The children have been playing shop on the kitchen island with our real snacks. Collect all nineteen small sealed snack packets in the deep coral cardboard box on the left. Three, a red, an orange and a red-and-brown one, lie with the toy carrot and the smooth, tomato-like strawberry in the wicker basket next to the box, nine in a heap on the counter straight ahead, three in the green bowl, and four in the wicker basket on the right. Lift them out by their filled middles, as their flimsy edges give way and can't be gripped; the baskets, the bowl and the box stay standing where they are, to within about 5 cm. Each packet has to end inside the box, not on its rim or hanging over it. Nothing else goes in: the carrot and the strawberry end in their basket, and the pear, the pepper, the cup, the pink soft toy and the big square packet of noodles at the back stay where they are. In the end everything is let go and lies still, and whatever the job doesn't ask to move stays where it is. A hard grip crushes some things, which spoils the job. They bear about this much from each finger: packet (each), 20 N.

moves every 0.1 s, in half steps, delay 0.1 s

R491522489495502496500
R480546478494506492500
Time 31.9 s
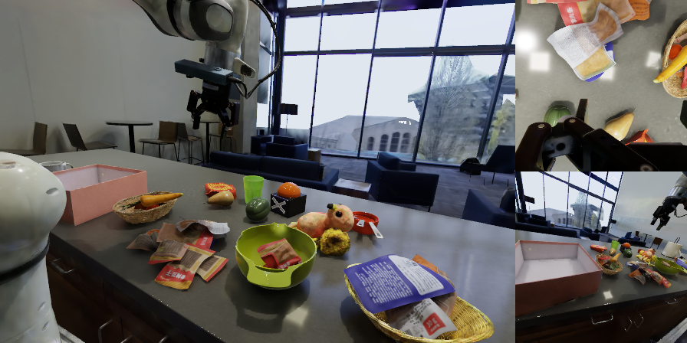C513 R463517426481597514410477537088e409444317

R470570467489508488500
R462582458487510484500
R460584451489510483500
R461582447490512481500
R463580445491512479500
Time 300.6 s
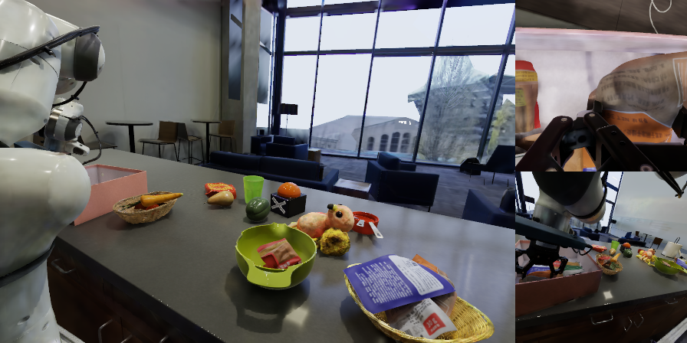C513 R310580465471595490409476533063e390469382

R499536523505502497500
R499534523505502497500
R499534523505502497500
R499532523507502498500
R499530523506502500500
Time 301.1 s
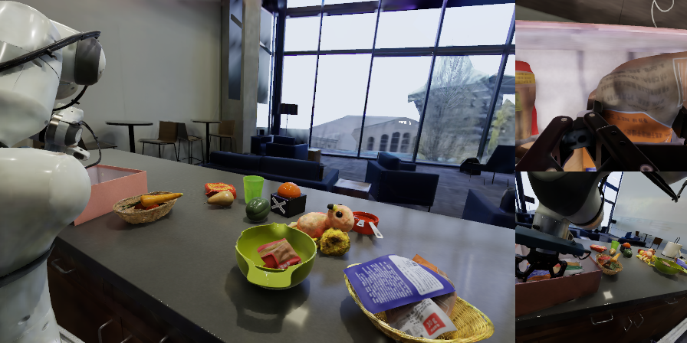C513 R310584466471595490409476533063e390471383

R500524521
R500520521
R502516520
R502514520
R502514520
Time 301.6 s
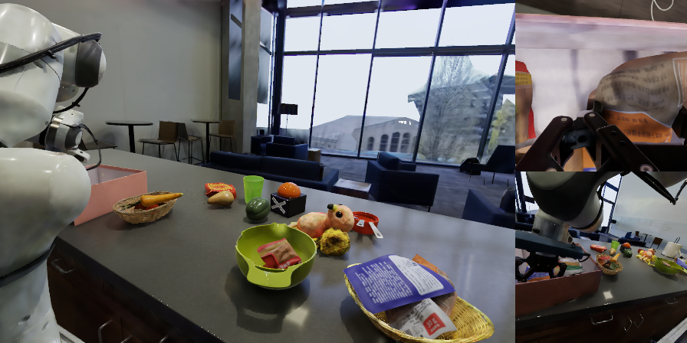C513 R309586466471595490409476534063e390472384

R502514520
R501512517
R501510514
R501506508
R500504506
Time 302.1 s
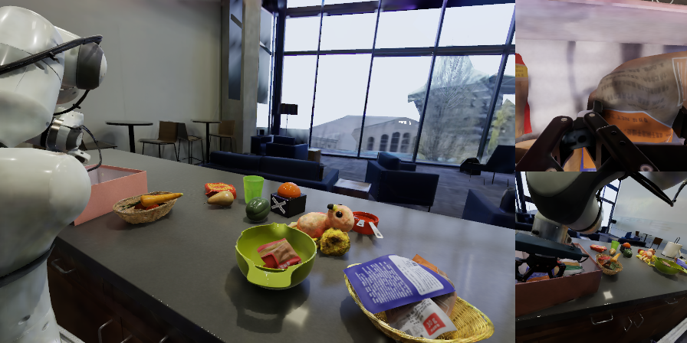C513 R309587468471596492409475532063e389473385

hold
hold
hold
hold
hold
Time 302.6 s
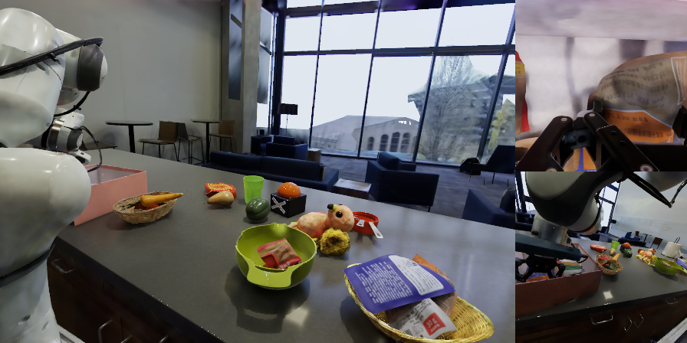C513 R309587468472596493409475533063e389473385

R501498498498500499516
R503496497498500499516
R504488498498500499514
R504478498500500500505
R507450495
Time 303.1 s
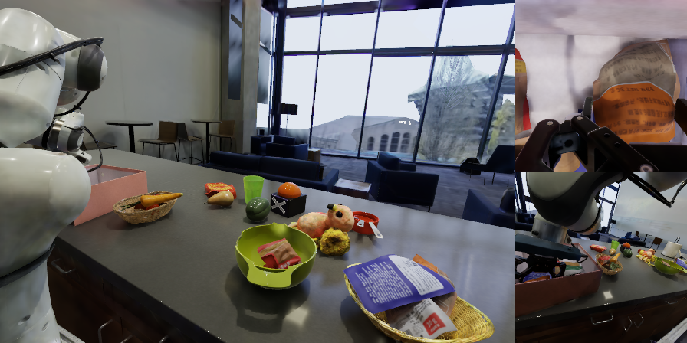C513 R310587469472596493409476534078e390473385

R509426492
R516386484498500499509
R521354478496500499509
R544342466494502498508
R564342455493506496500
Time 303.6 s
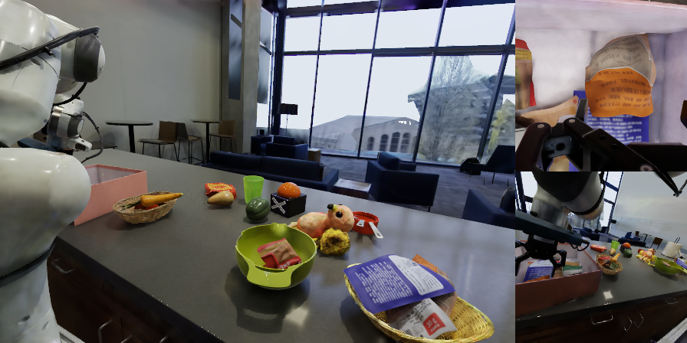C513 R312571471473596495409476534088e391467380

R583382444491508498500
R592424437493508499500
R596460429493508499500
R578482432493504499500
R579490431494502500500
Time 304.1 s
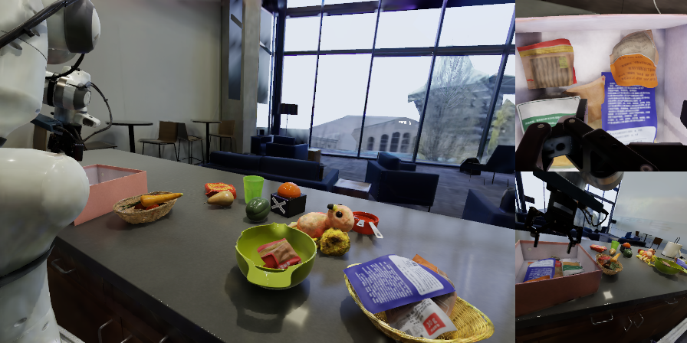C513 R327555468476597496411480540088e397457369

R582492430494502500500
R590492430496502502500
R577492436
R580492436497502503500
R581492438497502503500
